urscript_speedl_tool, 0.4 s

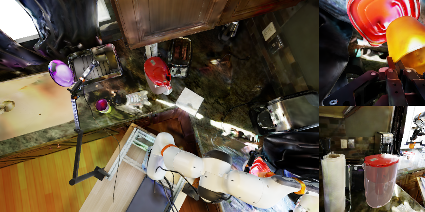R 650 1102 -178, -13 90 42, -99 -13 -3, 6. Camera 1354, 1 98 20, 100 -1 0

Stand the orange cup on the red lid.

speedl(in_tool([0.015, -0.019, 0.045, 0.00, -0.01, 0.01]), a=5)
rq_move(254)
